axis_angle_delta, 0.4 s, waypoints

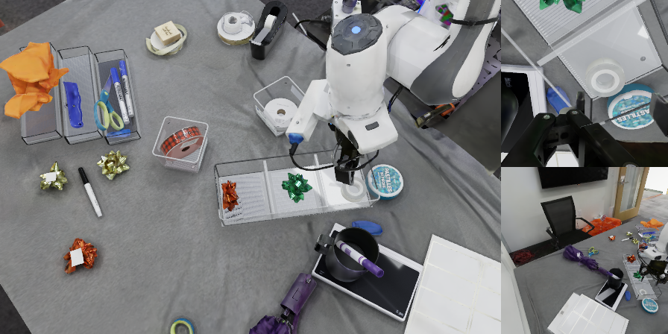R 447 107 91, -6 21 -98, -93 -37 -2, 67. Camera 863 257 863, -30 -34 -89, -75 66 0

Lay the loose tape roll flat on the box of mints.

position: 0.2 1.4 -6.6; rotation: -0.31 -0.33 0.89 1.9; gripper: 6.8
